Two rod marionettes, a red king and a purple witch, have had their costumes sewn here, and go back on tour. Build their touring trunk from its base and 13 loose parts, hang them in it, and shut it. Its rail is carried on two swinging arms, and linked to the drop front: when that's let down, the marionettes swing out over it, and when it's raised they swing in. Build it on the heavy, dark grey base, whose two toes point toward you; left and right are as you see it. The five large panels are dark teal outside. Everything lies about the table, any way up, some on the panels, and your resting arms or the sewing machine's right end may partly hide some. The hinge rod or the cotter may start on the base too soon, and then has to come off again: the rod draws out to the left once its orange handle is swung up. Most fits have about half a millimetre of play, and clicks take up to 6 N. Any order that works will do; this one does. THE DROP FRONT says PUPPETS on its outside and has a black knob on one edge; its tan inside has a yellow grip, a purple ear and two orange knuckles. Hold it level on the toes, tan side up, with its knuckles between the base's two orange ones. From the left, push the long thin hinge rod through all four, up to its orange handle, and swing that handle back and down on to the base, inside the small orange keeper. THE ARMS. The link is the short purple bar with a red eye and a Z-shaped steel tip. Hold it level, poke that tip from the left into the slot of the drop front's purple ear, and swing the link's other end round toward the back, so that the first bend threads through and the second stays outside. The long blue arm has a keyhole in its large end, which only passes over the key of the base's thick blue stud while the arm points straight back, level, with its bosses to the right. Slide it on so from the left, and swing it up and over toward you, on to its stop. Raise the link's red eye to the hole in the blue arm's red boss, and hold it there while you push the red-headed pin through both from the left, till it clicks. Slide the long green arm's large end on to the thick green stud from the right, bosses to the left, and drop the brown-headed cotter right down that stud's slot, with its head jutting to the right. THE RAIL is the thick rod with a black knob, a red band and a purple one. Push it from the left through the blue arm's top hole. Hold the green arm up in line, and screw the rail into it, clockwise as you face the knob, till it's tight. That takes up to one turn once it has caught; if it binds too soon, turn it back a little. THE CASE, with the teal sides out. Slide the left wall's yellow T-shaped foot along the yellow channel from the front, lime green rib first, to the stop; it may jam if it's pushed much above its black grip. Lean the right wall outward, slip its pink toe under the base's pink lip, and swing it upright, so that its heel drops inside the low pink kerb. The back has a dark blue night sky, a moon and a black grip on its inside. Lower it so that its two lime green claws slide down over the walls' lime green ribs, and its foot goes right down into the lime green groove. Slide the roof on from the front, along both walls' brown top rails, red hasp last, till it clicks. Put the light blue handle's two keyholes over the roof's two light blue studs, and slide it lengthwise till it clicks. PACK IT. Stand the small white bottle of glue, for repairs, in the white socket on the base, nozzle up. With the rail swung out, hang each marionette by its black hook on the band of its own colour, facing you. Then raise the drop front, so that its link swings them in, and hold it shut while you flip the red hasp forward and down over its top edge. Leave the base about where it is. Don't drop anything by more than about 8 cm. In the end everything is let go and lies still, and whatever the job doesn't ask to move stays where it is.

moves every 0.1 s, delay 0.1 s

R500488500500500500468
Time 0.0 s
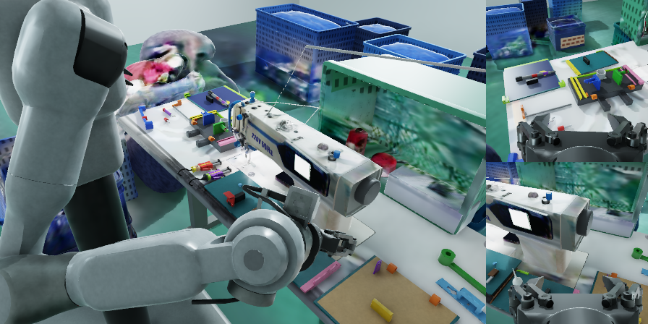C535 R540628376542559570587498450090e421609328 L403627556579558521525501403090e320606458

R500475500500500500468
R501479500500500499476e502488483
R501491500499499499493e499489487
R498501499
R499501500
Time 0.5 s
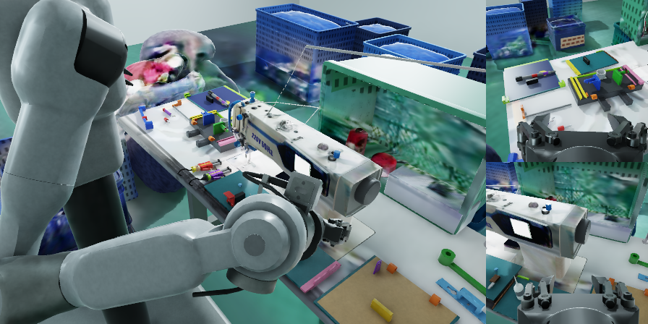C535 R541622376542558570586498450058e422606324 L403627556579558521525501403090e320606458

hold
R505505497501502500500e500502502
R519518487502506498500e500506507
R535538474503511497500e501511514
R542557466505516498500e503515519
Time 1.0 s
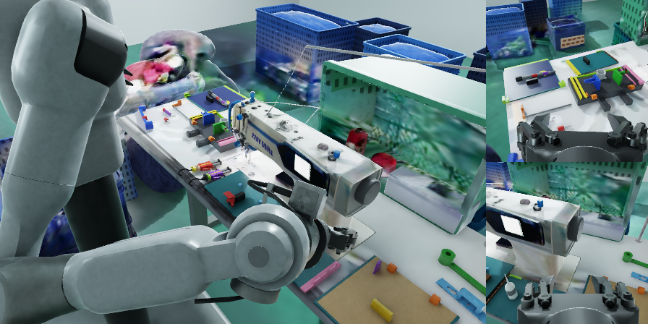C535 R546626372547557568584496446058e422607325 L403627556579558521525501403090e320606458

R542570465506518499500e504517523
R535577469506518499500e504517525
R526576476505516500500e505516524
R516565485504513501500e504512520
R508543493502508501500e503508513
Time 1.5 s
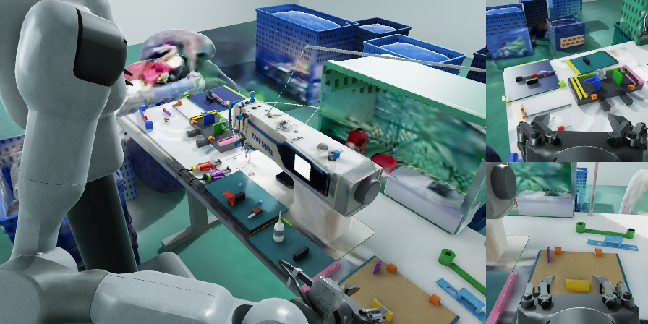C535 R564659357567550555565497424058e423614335 L403627556579558521525501403090e320606458

R502519499501503501500e502504506
R501505500
hold
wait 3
R507505505
R513508509500501499500
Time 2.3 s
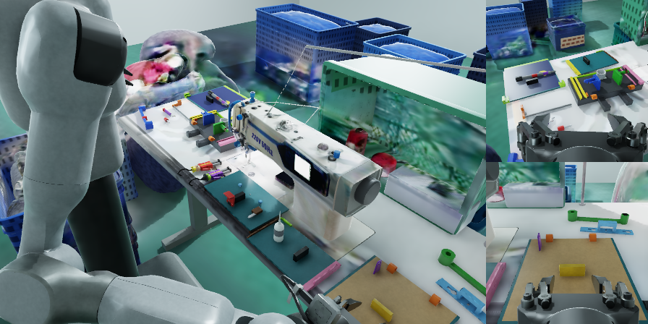C535 R566667356569550552561499421058e424616338 L403627556579558521525501403090e320606458

R515508512
R509504508
R508504505e505497493
R508504504e505496491
R506505505
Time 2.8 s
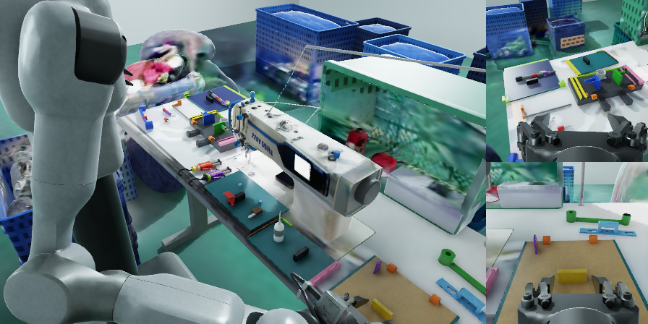C535 R571670360570549552560498420058e428617339 L403627556579558521525501403090e320606458

R505504504
R505503504
R505502503
R505502503e503497494
R505502503e503497493
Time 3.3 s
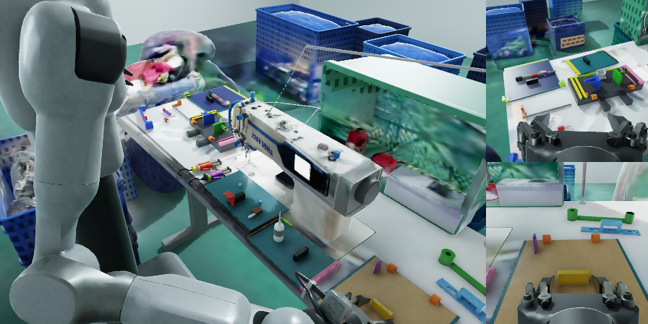C535 R574672362570550552560499420058e430617338 L403627556579558521525501403090e320606458

R503503502
R502502501
hold
hold
hold
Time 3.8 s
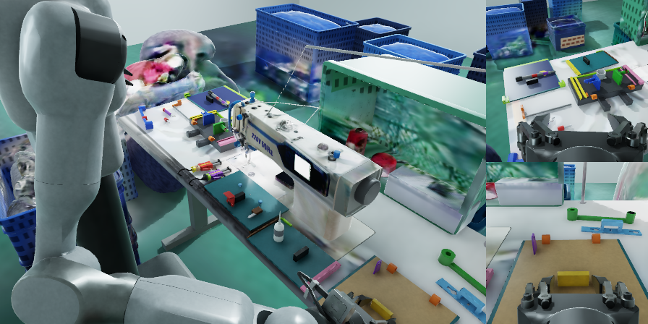C535 R575673362569550552561498421058e432617336 L403627556579558521525501403090e320606458

hold
R500499500500501500460
R500499500500501500460
R499499501500500500460
R500500500500500500460
R500500500500500500460
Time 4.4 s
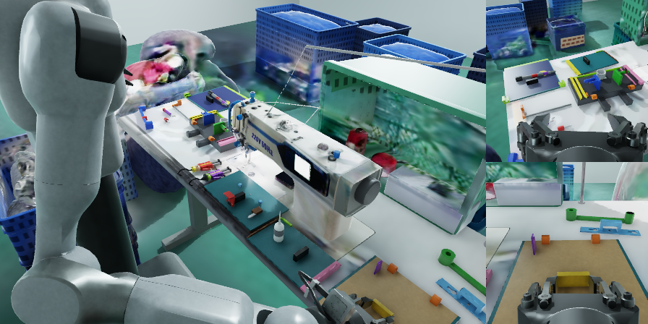C535 R575673362570550551560498420046e431617336 L403627556579558521525501403090e320606458

R500500500500500500460
hold
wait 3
L496490490503505500460
L493479479506510501460
L491476477507510501460e473473492
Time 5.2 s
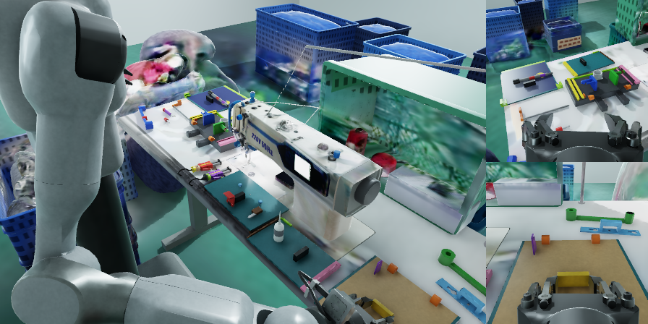C535 R575673362570550551560498420046e431617336 L402625553580558518520503402071e318604457

L493476475507511501460e469467493
L493479472507512503472
Re499496493 L496481476506511503484
Re499496493 L500479476506512502500e478471499
L502478473507514503500e474464501
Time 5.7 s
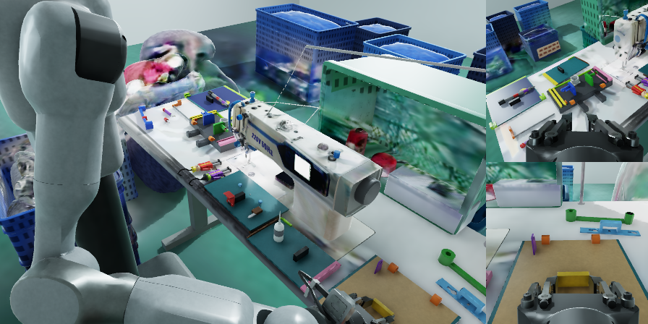C535 R575673362570550551560498420046e431616336 L400613541581558509501515401022e308593454

L501485478506511504500
L505484477506512503500
L509480474506515504500e482469512
L508485482505511503500e480464512
L509489483505511504500
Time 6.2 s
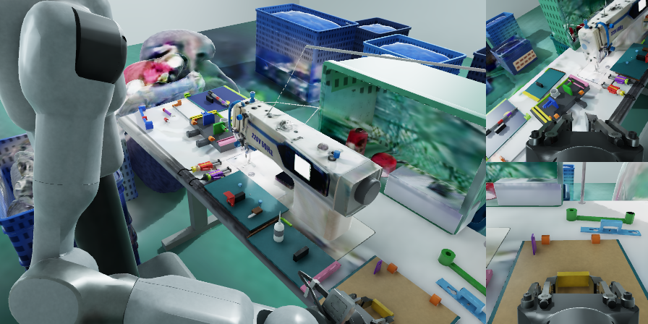C535 R575673362570550552560498420046e431616335 L403604529579561497478524406021e300580458

Re499496493 L514486479505515505500
Re499496493 L521481477507519505500e489470540
L522482480507518504500e490465544
R500492500 L522486483506518504500
R500485500 L524487486506518504500
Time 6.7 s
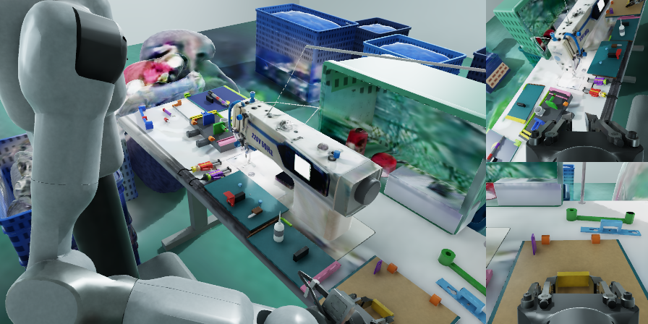C535 R575673362570550551560498420046e431615333 L412596520572568483452531418021e295566474

R500479500 L524487487506519503500e508475556
R500479500 L525487489507519503500e512472555
R487479500500496501490 L520492492506515502500
R474479501500492503490 L517493494504512501500
R468480499499491504490 L514494495503511501500
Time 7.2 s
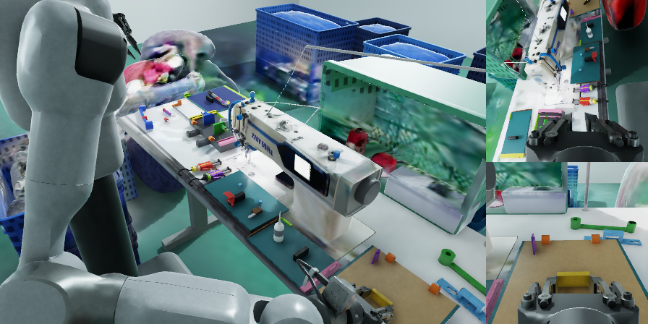C535 R571664363567551554563500423046e429613330 L424591514561574471428535440021e299556499

R479486498499494502490 L510495497503508501500
R479486500499493502490 L510495497503508500500e509486519
R472484504499491503490 L512495496504510500500e512484523
R468481504498490503490 L514496495504511500500
R477487502499493502490 L510497497503508500500
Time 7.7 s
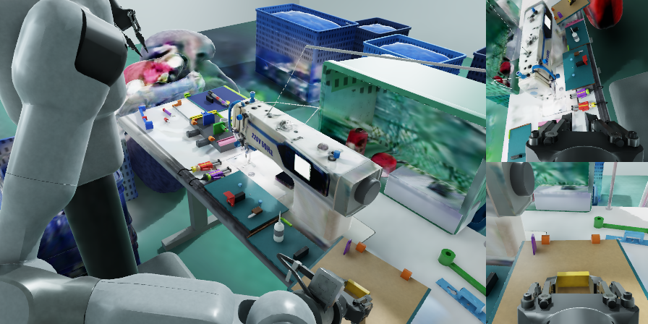C535 R557656364555555562574502433046e423605322 L430588511555576465419538455021e305550511

R477488504499493503490 L509497497503508500500
R472486507499491504490 L511496495504510500500
R468482509498489503490 L514496495505511500500
R478488505498492502490 L510497497503507499500
R478489508499492503490 L509497497503508499500
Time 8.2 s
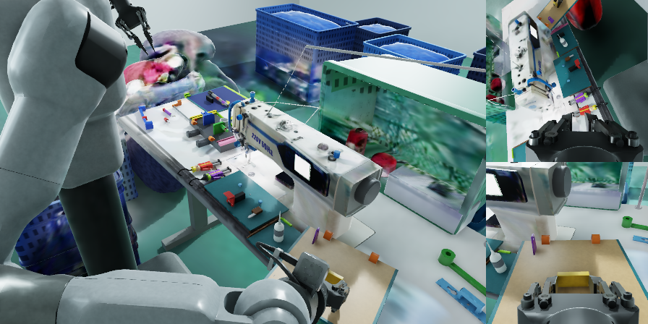C535 R544650366543559569583505444046e419598316 L436587509549578461413540471021e313547521

R473487512499490504490 L510497496504510499500
R468485515498488504490 L512497495505511499500
R478489510499492502490 L508498497503507499500
R479490512499492502490 L508498497504507499500
R473489516499490503490e501475482 L510498496505510499500
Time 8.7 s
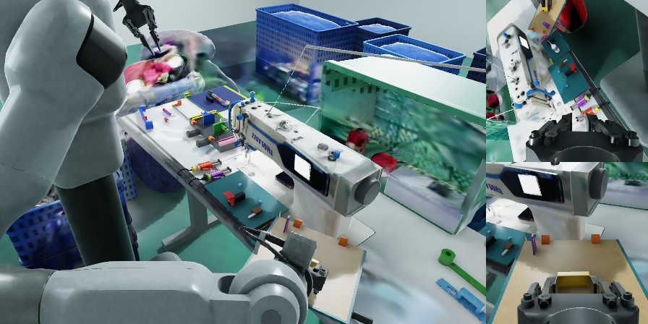C535 R532645371529562572590508457046e418592311 L440585506544580459411542485021e319544527

R469486520499488504490e504470478 L512497493505512499500
R477493513498491503490 L508498497503507499500
R478493516498491503490 L507498497504507499500
R474491521499489504490 L509498496505509499500
R470488525499487504490e512473482 L511498493505511498500
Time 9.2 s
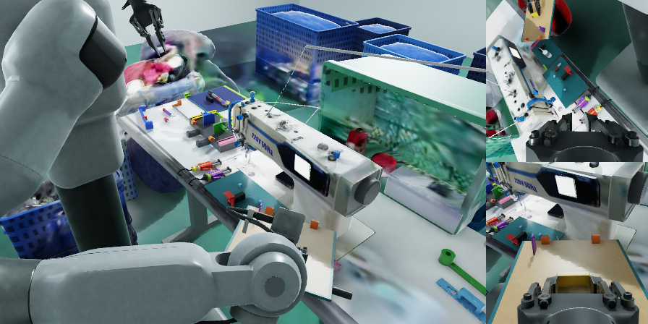C535 R519640378513565575595512473046e419582304 L445585503539582458410544504021e327541533

R479492518499492502490e510473483 L507498496504507498500
R479494518498491502490 L507498496504507499500
R475492523499489504490 L508499495505510498500
R472488528499488504490 L510499494506511498500
R480492520500492502490e516478488 L507499496504507499500
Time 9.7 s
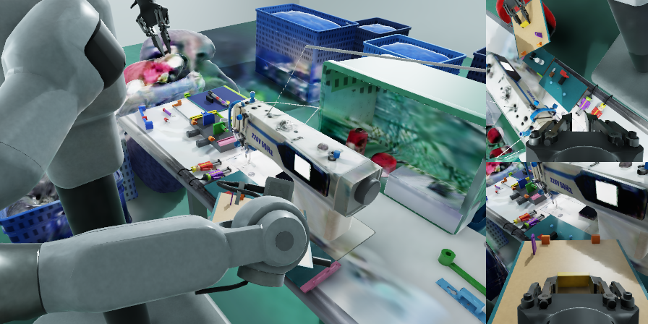C535 R508635388497567574598516489046e425573298 L449585500534585459414545522021e334538538

R480492521500492502490e519476488 L506498495504507498500
R476494523498490504490 L507498496505509498500
R472489530499488504490 L509499494505511498500
R481492522500491503490 L506499496504507498500
R482491523500492502490e526484493 L505499496504507498500
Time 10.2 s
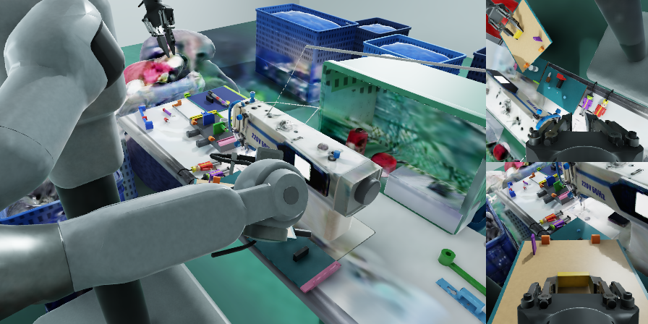C535 R498631398483568571598520504046e434566294 L452584497530587461419545538021e341535542

R480490527500491503490e532482493 L506499494505509498500
R474489531499489503490 L507499493506511498500
R483494520500493502490 L504499497503506499500
R484492522501493502490 L504499497503506498500e506489501
R482490526500492503490e536487500 L505500497505508498500e508487502
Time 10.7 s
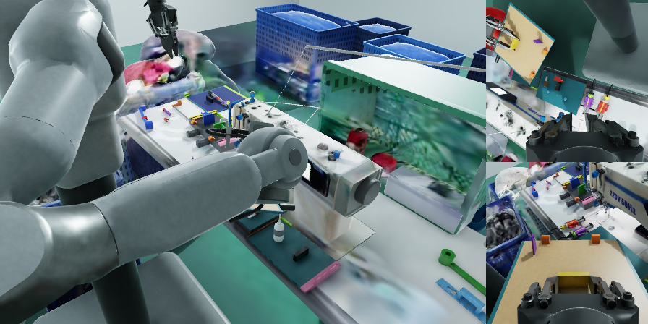C535 R489627409472568568596524516046e447562293 L454584495527589463427544552021e347533544

R479487531500490502490e545484502 L505500495506509498500
R478489530500490502490 L504501495506510498500
R478489531500491503490 L503500495506510498500
R481489529500492502490 L503500495505508498500
R481488529501492501490e547481512 L503499496505509498500
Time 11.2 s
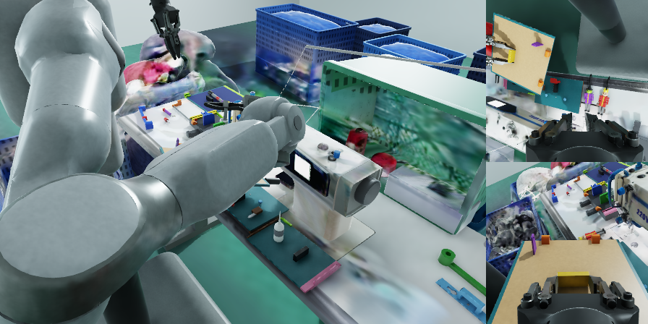C535 R482621422462566564592527527046e463558295 L456585493525591467436541565021e351529545

R481487531501492502490e551476516 L503499497506511497500e508489501
R482491524500492502490 L503499498506509498500e506488500
R483491525500493501490 L500500499503504499500
R483489529500493501490
R484491523500494501490
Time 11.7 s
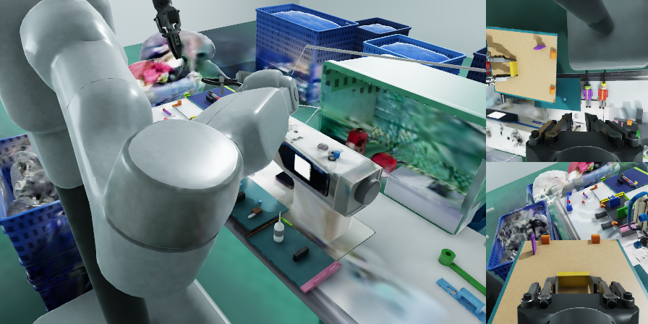C535 R474615437453564561588528538046e486549303 L457584492524593471447537576021e354525545

R486492523500494500490
R485489528501494501490
R488493520500495500490
R490495520500496499490 Le500493499
R488490528501496500490 Le500493499
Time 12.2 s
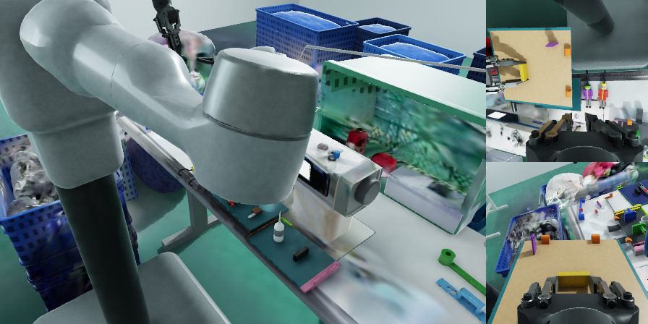C535 R468609449448563558584527546046e503537316 L457584492524593471447537576021e354525545

R490494519500496500490
R491496518500497499490
R491493524501497499490
R489490529501496498490
R490492528501497498490
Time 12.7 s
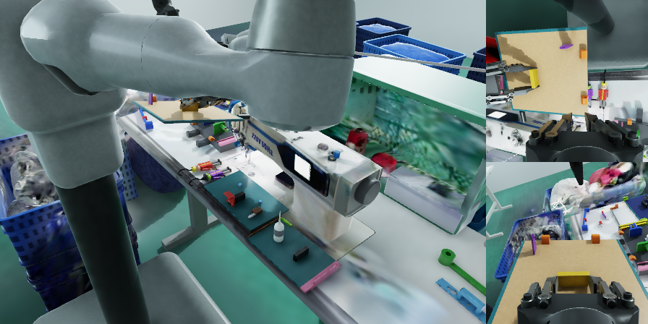C535 R464604460446562557582524551046e513528329 L457584492524593471447537576021e353524545

R490493527501497498490
R491494526501497497490e514480536
R492494525501498496490e511480535
R492494523500498496490 Le500494499
R493495521500498496490 Le500493499
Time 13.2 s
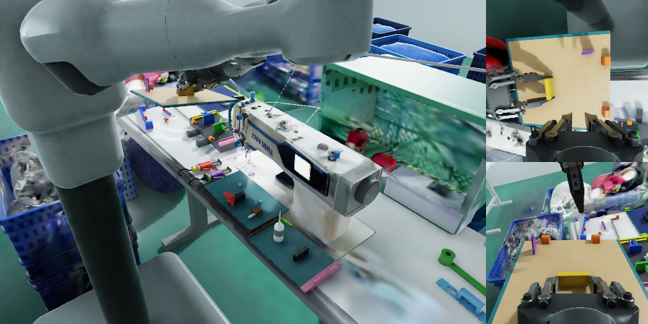C535 R460600473447564556581518555046e520520345 L457584492524593471447537576021e353524544

R495495521500499495490
R495496519500499495490
R495496518500499495490
R496498516499499495490
R497498514499499495490e498479525
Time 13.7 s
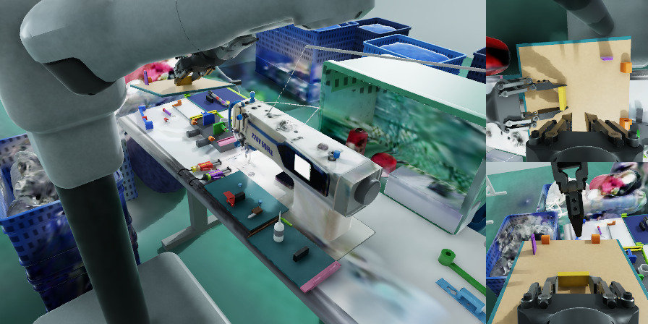C535 R458597483452567556581511557046e522514357 L457584492524593471447537576021e353522544

R498499510499500496490e497481518
R499501508499500496490
R499501507498500496490
R499500507499500496490
R499500507499500496490e494482515
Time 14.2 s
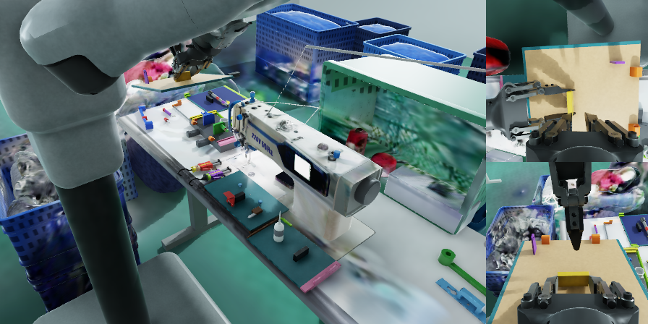C535 R457596487456572554581505558046e522507365 L457584492524593471447537576021e353522544

R499501505498501496490e492479516
R500501505498500495490
R500501505497500493490
R500502505496500492490
R499500504498500495490e490480516 Le501495499
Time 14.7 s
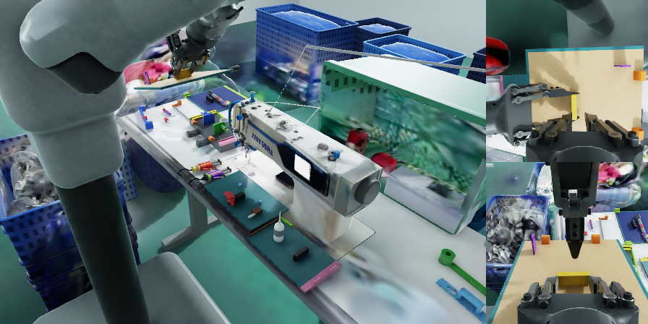C535 R457596489463577552581499558046e519499372 L457584492524593471447537576021e353522544

R499501502e493487508 Le501495499
R502503500
R501503500
R501502500
R501502500
hold
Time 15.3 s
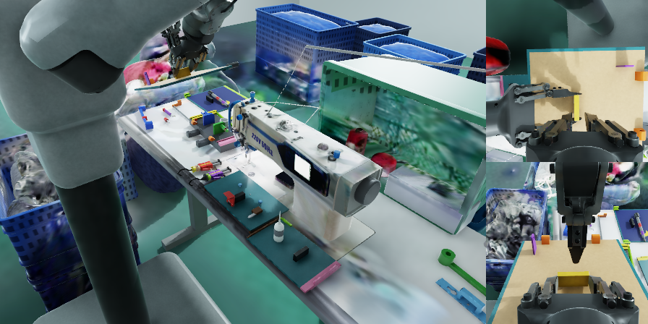C535 R457596490465579551581497559046e516495375 L457584492524593471447537576021e353521544

hold
hold
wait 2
L503509496
L504516493
L501516493
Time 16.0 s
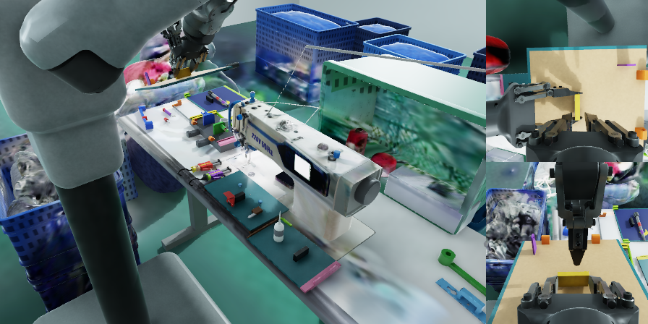C535 R457596490466579551581498558046e516495375 L458586491525593472448537577021e354521544

L501513495
L502512496
L501511496
L501509497
L501508497
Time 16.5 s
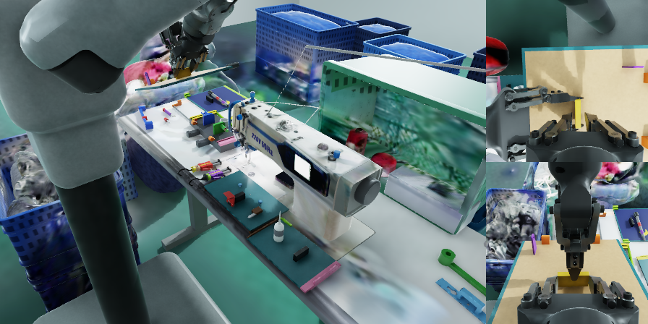C535 R457596490466579551581498558046e516495375 L459591489524593472448537577021e356522545

L501507497
L500505498
L500505499
L501506498
L501506498
